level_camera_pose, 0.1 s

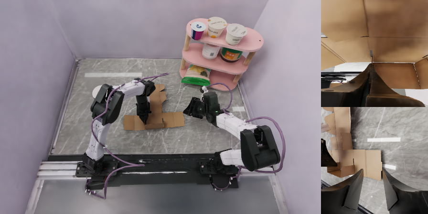R 179 866 483, -44 66 61, 86 51 7, 44. L -66 924 443, 7 96 -27, 99 -5 9, 1. Camera 949, 2 86 51, 100 -3 0
R545717371456566561586551507044 L484731361507596473599495509001

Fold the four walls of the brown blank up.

R546716371458565563586550506045 L483730361516595474599486507000
